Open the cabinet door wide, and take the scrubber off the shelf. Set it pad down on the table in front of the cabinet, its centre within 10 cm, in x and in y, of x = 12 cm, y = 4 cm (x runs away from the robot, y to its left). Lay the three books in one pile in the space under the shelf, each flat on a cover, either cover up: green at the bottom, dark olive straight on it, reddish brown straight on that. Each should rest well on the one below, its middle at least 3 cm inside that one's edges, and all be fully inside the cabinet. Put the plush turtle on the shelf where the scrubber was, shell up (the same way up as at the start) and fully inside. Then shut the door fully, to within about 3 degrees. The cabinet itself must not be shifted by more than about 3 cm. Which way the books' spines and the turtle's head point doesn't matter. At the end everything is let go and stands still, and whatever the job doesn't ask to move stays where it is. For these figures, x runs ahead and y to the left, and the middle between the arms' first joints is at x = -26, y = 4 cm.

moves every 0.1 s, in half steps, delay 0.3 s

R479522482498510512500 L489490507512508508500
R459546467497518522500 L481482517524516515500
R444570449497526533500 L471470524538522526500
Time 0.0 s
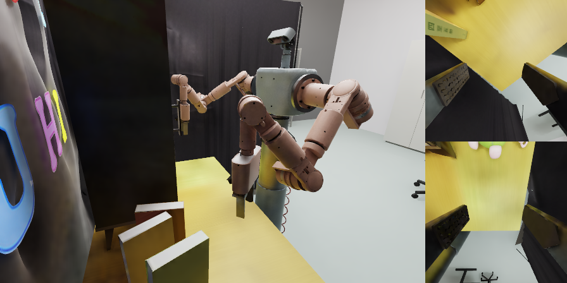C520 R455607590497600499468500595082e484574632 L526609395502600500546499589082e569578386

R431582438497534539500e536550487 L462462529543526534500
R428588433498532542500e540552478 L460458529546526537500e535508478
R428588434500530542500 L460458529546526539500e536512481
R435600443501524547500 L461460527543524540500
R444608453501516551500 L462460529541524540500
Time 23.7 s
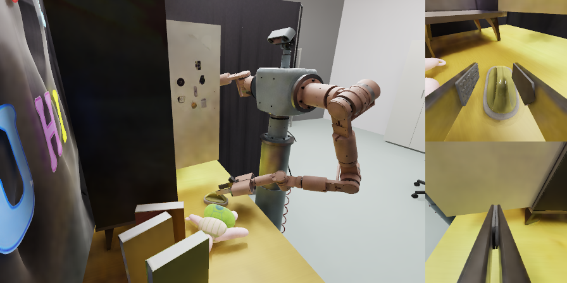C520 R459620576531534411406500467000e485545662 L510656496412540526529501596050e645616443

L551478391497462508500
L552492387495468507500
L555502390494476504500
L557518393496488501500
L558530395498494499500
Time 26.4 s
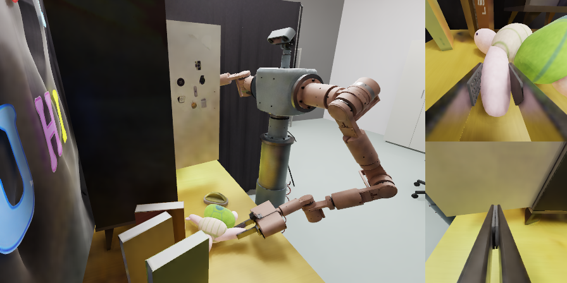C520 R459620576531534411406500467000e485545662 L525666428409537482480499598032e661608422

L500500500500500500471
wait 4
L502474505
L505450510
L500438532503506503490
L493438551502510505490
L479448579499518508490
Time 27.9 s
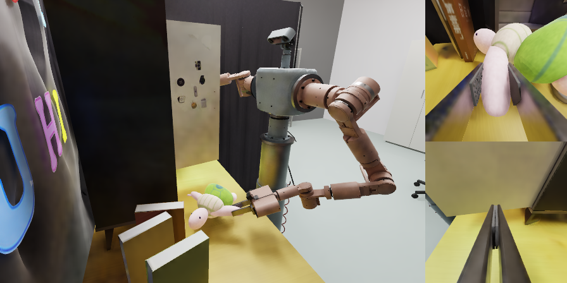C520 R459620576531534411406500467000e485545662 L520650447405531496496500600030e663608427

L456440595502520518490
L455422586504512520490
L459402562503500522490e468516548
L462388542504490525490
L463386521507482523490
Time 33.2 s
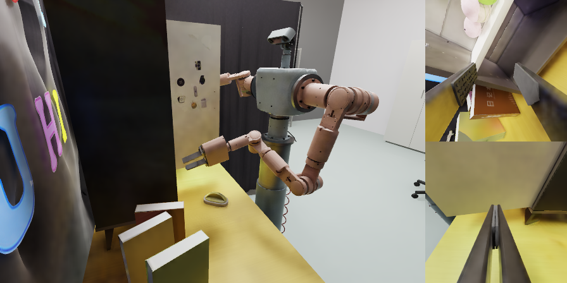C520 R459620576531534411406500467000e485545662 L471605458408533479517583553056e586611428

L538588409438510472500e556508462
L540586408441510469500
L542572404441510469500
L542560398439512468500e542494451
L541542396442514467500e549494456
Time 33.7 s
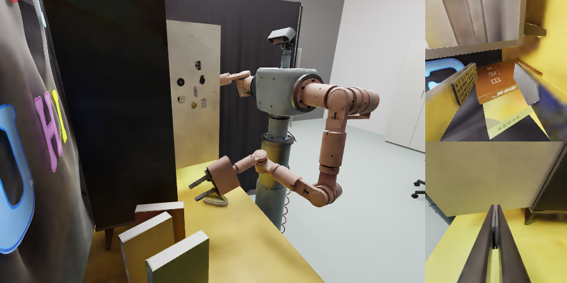C520 R459620576531534411406500467000e485545662 L480625438413537468538592502056e598613415

L546538391444512466500
L545520384444514468507
L546510380442516465507e543470430
L545496376442516465506e550468435
L549494377447514464500
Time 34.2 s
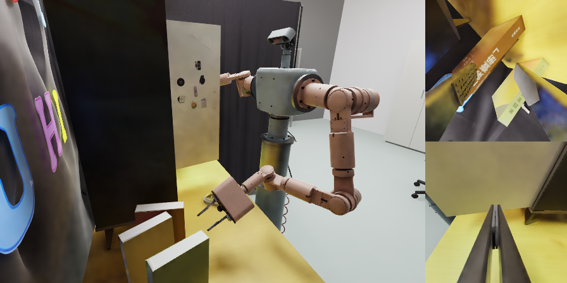C520 R459620576531534411406500467000e485545662 L492640409421541454561558447058e608609399

L541492394456512470500
L533490412462510474500e537468456
L516494453479506486500e528490486
L507502486
hold
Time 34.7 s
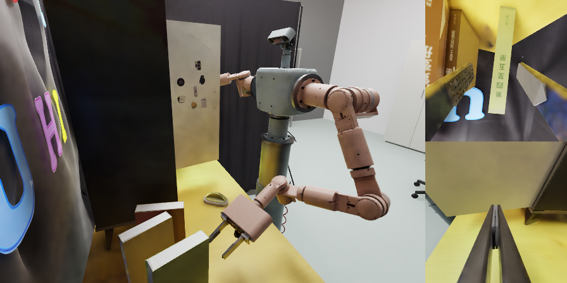C520 R459620576531534411406500467000e485545662 L502639380427540445562506422066e616599381

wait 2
L475500491508500490500
L452500481515500482500
L445494470512498489500e461492497
L445492464e473500505
L451498466
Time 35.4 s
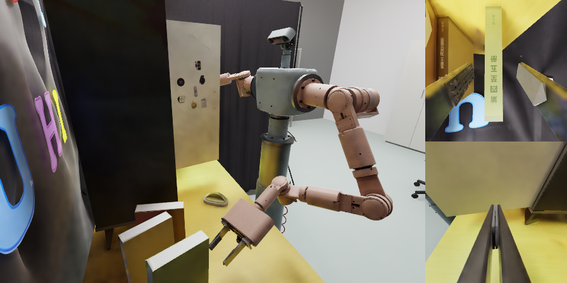C520 R459620576531534411406500467000e485545662 L501640376430547446561499420066e616597379

L453498465
L472496477500500500460
L492496493500500500460
L500500500500500500460
L500500500500500500464
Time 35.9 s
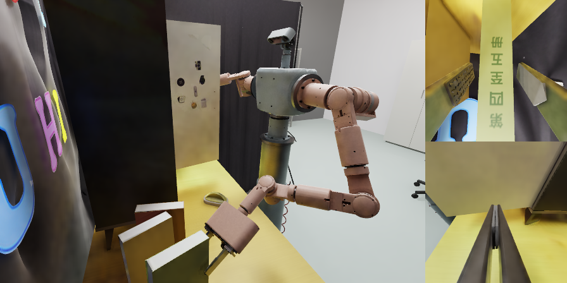C520 R459620576531534411406500467000e485545662 L489638367432550447561500421055e608594378

L500500500500500500464
L500500500500500500464
L500480500
L500460500
L500470500
L498490499
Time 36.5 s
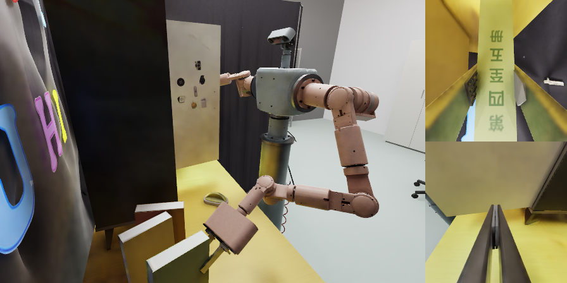C520 R459620576531534411406500467000e485545662 L488638367432551447561500421037e607594377

hold
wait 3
L525502519499490502490
L551504541497480503490
L579508559491480514490
L599506562483480524490
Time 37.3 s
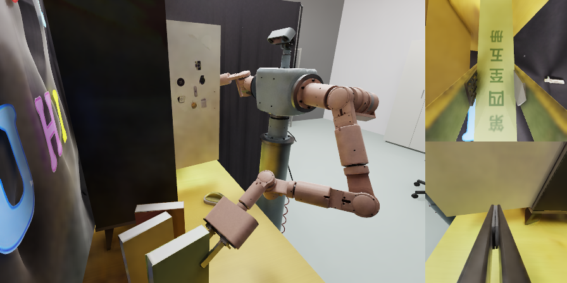C520 R459620576531534411406500467000e485545662 L489633367432550446562500422038e607594378

L617508564476486532490e611568594
L622506568474494538490e630554594
L609506589484504535490
L587498609491512533490
L555490623505522529490e586510562
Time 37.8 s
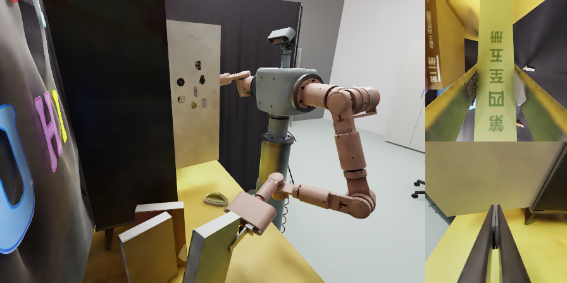C520 R459620576531534411406500467000e485545662 L511632381433526430573506432037e621608395

L532490632513528524490e585504561
L525484634520530522490
L521484634521532518490
L517484633523532519490e559494544
L515484634526532517490e564492554
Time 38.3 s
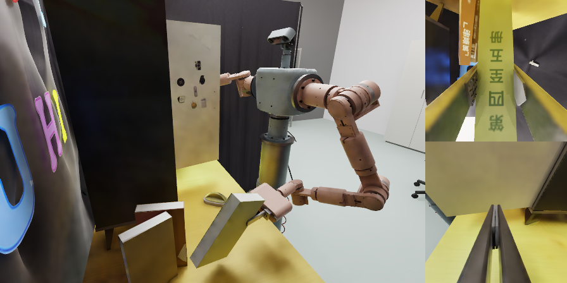C520 R459620576531534411406500467000e485545662 L528630411419506442557527423037e644612411

L502492634531532515490
L485494635536534517490
L460498628543534517490e493510538
L441502621546534514490e487514549
L423510605550530509490
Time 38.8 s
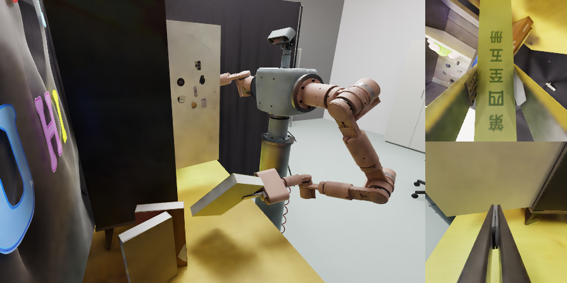C520 R459620576531534411406500467000e485545662 L530627442406503467530552420037e653611418

L407514597552528508490
L394516586551526505490e417524530
L388518578552524503490e415518536
L383520561549522498490
L378518553544522496490
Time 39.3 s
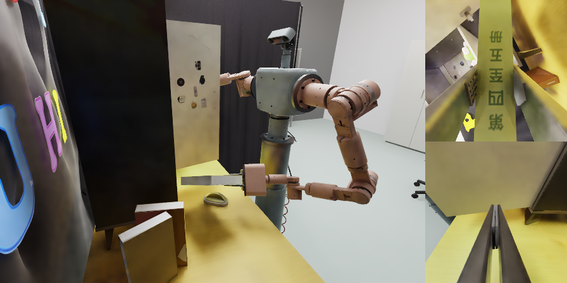C520 R459620576531534411406500467000e485545662 L511630475400500499500588453037e639616424

L377512525533516497490e388498505
L384508500522510497490e406492509
L389506472514502496490
L392504458506500496490
L404504454
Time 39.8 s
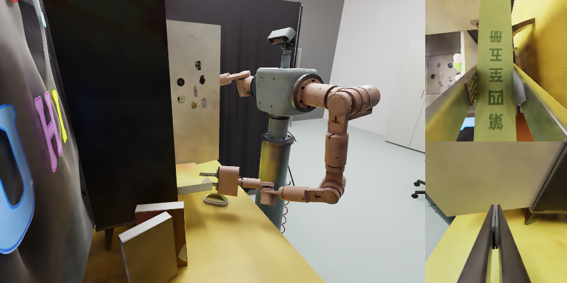C520 R459620576531534411406500467000e485545662 L482636488402499518498600493037e613618428

L412504455503498499490
L438512470e446482502
L461518484e461486508
L483516494498500499531
L494510500498500499531
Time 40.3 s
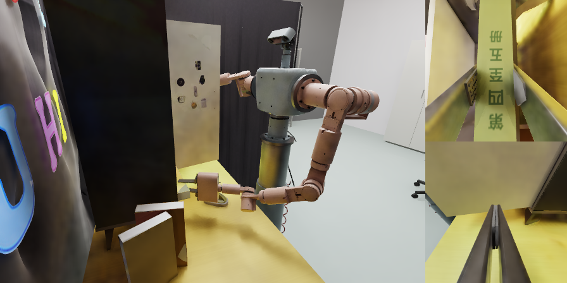C520 R459620576531534411406500467000e485545662 L460639479402502518502600500038e594613425

L499506502500500500522
hold
hold
hold
L530500511501500498500
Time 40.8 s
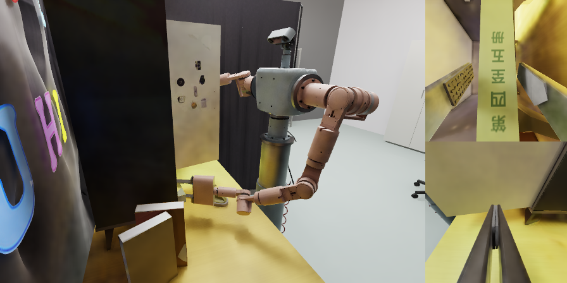C520 R459620576531534411406500467000e485545662 L455642477401502517502600499067e590612426

L562500522499500496500
L566494542500500489500
L553482555501500485500
L522464565505500487493
L498460565503500486493
L467472529505498491500e502492592
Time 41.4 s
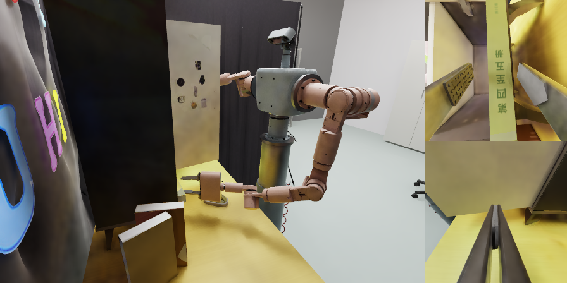C520 R459620576531534411406500467000e485545662 L464640483402506517505600496067e600616431

L447490494510498495500e455490518
L433498474
L429496473
L427496472
L426494474
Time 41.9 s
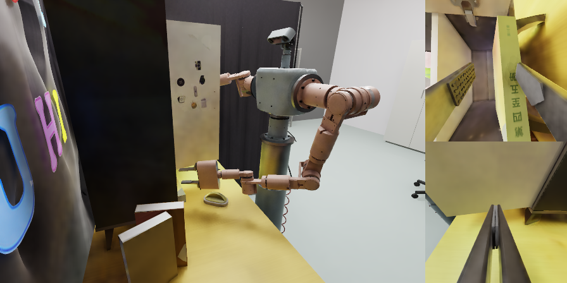C520 R459620576531534411406500467000e485545662 L460634491403514518514599498062e605616449

L429494473
L433494474
L461498484
L485494495
hold
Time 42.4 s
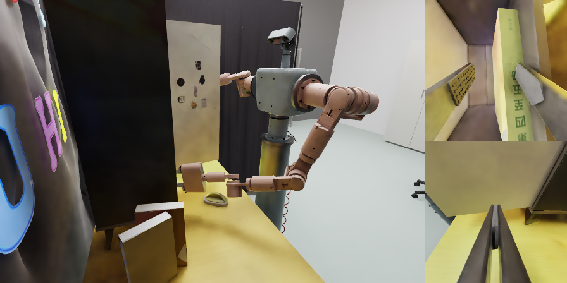C520 R459620576531534411406500467000e485545662 L441634484403514517514599499062e584610439

hold
hold
L535502497
L567504496498498499500
L591498475496488499500
L603486453494478498500
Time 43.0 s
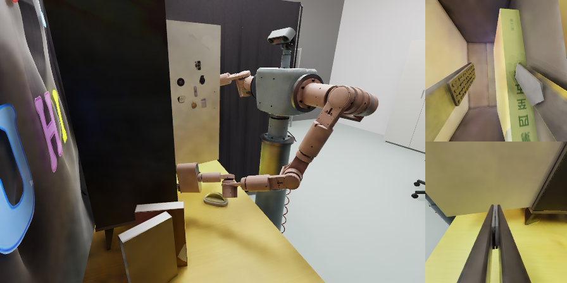C520 R459620576531534411406500467000e485545662 L438633483402513517513599497062e582608439

L586468428495462496500
L567454411491452495500e579490606
L558448401490448492500e534496537
L555442403488450492500
L551436401485452488500
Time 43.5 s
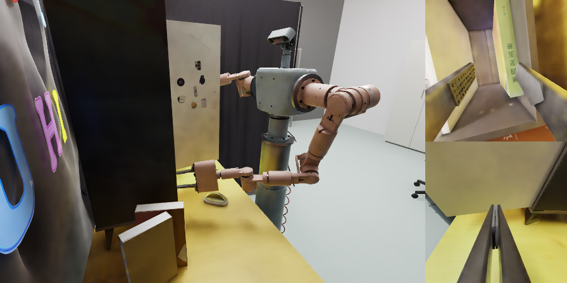C520 R459620576531534411406500467000e485545662 L459627470401515496515598488062e608615459

L550434399484450486500e454498486
L541438394482456479500e430496471
L533436387478462471500
L515446384481478457500
L498456385482490447500e393474454
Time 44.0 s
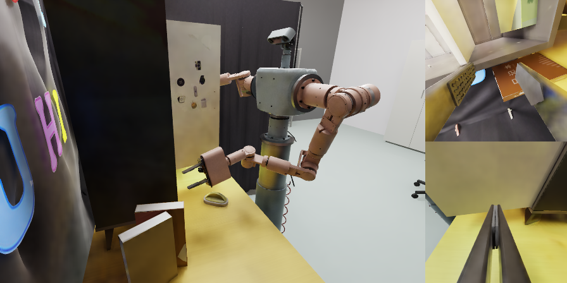C520 R459620576531534411406500467000e485545662 L473612443416521450533593484062e606613463

L481474398486508444500e397472432
L469486413488524443500
L463494424491532448504
L458498432492536451500e415454386
L459502435492540451500e419444362
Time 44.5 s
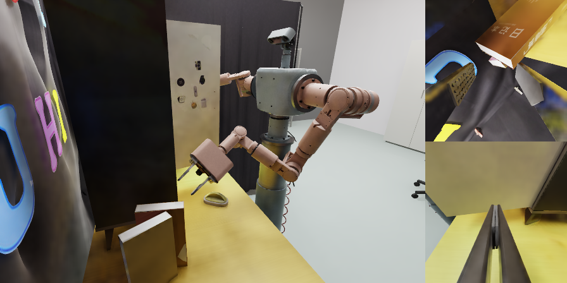C520 R459620576531534411406500467000e485545662 L474603415436544438572563470062e582608451

L459498429488544449500
L461498429491546452500
L462498432492548455500
L467498442494540464500e460420403
L474498453497532473500e469428424
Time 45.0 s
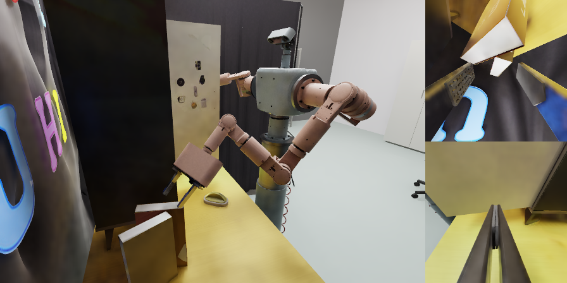C520 R459620576531534411406500467000e485545662 L465606399443570456574520436065e563595425

L488496468496518486500
L496494488
hold
hold
hold
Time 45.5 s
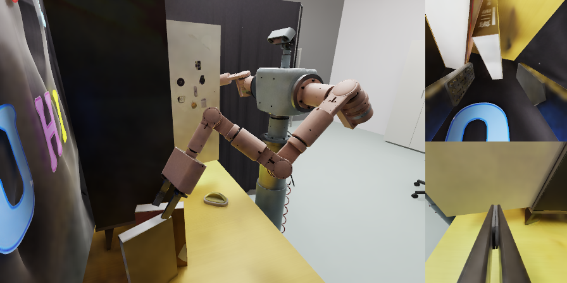C520 R459620576531534411406500467000e485545662 L459606387452581467556500417065e555579407

L482522492500506500500
L463544485501514498500
L466550482501510498500
L472548482
L474544484
L474544484
L484524490500502500460
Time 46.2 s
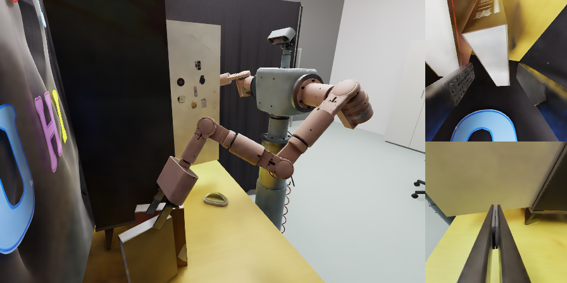C520 R459620576531534411406500467000e485545662 L453613385451582471550499413065e555579406

L497506497500502500460
L500498500500500500460
L500500500500500500466
L500500500500500500467
L501500498500500500467
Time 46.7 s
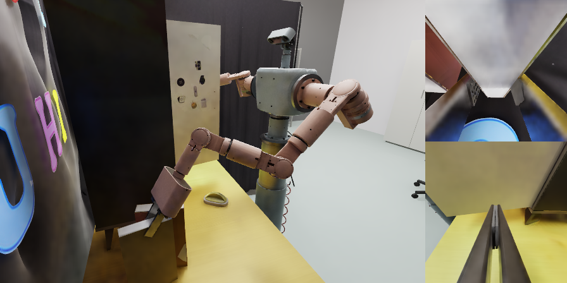C520 R459620576531534411406500467000e485545662 L448621383450582472549500413035e555579405

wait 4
L511490498500504500490
L525482496500506500490
L539488492500516500490
L546498491500524500490
L539512490500514500490
L526520492e532508462
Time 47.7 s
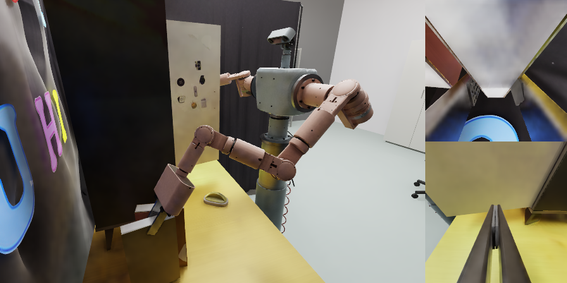C520 R459620576531534411406500467000e485545662 L451618383449582474545500411035e557580403

L511514498500502500525e520496467
L506504496498502499525
L501500498500500500516
hold
hold
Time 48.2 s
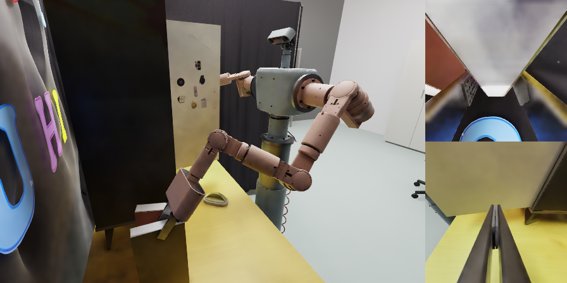C520 R459620576531534411406500467000e485545662 L458621381447582479537500407050e567584395

hold
L528508510494500517500
L554516521488500534500
L562554522484500539500
L555582519482500540500
L538594513484502533500e637570531
L521594507490502524500e598542530
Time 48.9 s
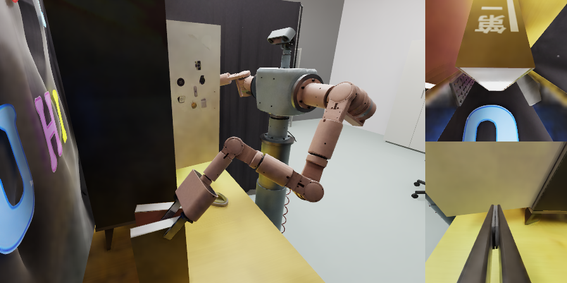C520 R459620576531534411406500467000e485545662 L463621383433570474537501407058e579595396

L510556501492502510460
L508522503497500501460
L500500500499500502464
L500500500500500500467
L501500498500500500467
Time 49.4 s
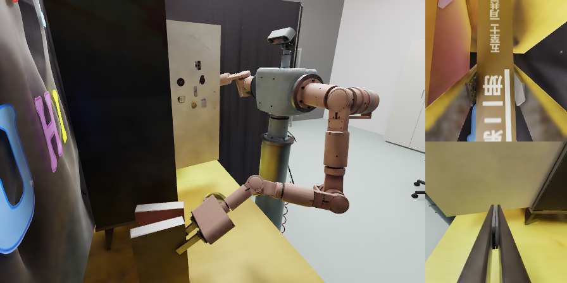C520 R459620576531534411406500467000e485545662 L470639385420551468537500407035e605610403

L500500500500500500467
L500480500
L500460500
L498468499
L498490499e496494486
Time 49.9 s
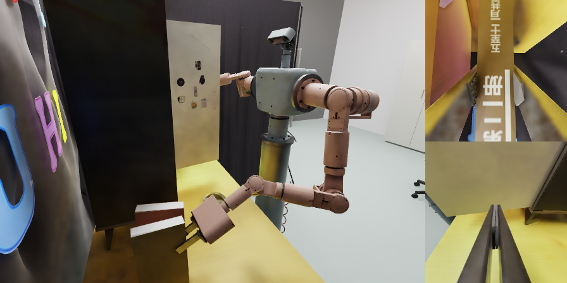C520 R459620576531534411406500467000e485545662 L470638385420550468537500407035e605610403

Le500496489
hold
hold
hold
L529500508499494502490
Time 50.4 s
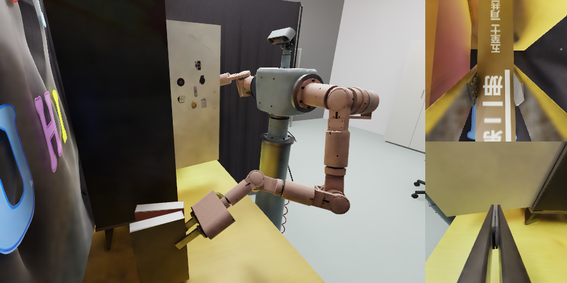C520 R459620576531534411406500467000e485545662 L470634385420550468537500407035e605609402

L560502517499488504490
L595510527494480513490
L615508529488474521490e617538596
L625512537485476524490e630526602
L623510541483478526490
L619498559486484527490
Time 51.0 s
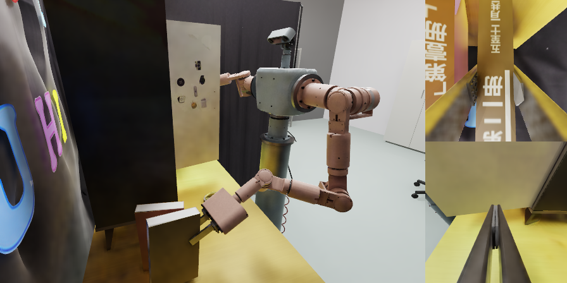C520 R459620576531534411406500467000e485545662 L483633388420542457548501412035e617614413

L612486573491490526490
L599472586497500527490
L587464596503506527490
L580458598507510528490
L577456601509514529490
